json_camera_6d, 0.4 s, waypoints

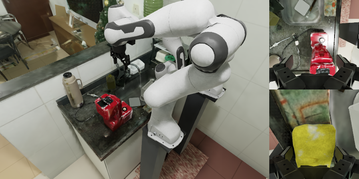R 257 44 1355, 25 59 77, -49 -61 63, 85. L -84 -141 953, -1 72 69, 69 50 -52, 85. Camera 1007, 0 -71 -70
{"right": {"position": [0.257, 0.044, 1.355], "rotation": [-0.838, 0.527, -0.140, -0.487, -0.607, 0.627], "gripper": 0.085}, "left": {"position": [-0.084, -0.141, 0.953], "rotation": [0.720, -0.477, 0.505, 0.694, 0.500, -0.517], "gripper": 0.085}}

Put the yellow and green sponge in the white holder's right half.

{"right": {"position": [0.257, 0.044, 1.354], "rotation": [-0.839, 0.526, -0.141, -0.486, -0.607, 0.628], "gripper": 0.045}, "left": {"position": [-0.084, -0.141, 0.953], "rotation": [0.720, -0.477, 0.505, 0.694, 0.500, -0.517], "gripper": 0.085}}
